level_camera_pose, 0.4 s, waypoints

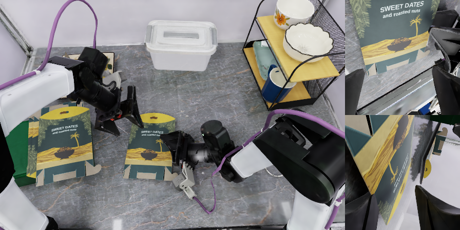R -22 676 280, -90 41 15, -41 -91 5, 44. L -134 608 301, 51 86 -1, 86 -51 3, 84. Camera 707, 0 87 49, 100 1 0
R494669320410541515459409505044 L466652325551586499586449503084

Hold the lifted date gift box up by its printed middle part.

R494665321409539516461408502045 L467645324558581499581442501084
